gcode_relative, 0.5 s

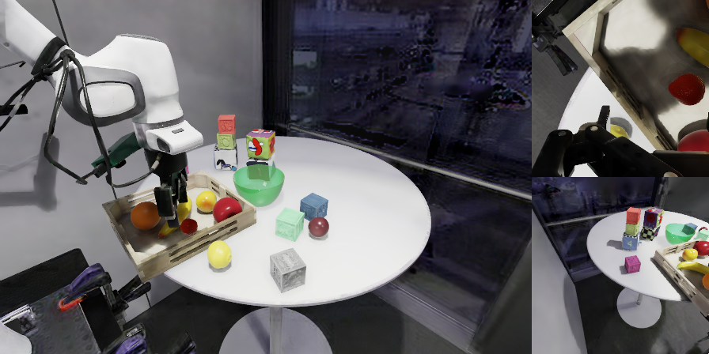R 375 -5 102, 0 -2 -100, 64 77 -2, 88. Camera 178 -490 459, 60 64 -48, 72 -69 -1

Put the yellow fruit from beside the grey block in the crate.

G91 G1 X11.8 Y-47.5 Z-7.1 A-0.1 B0.0 C-4.9 S87.6
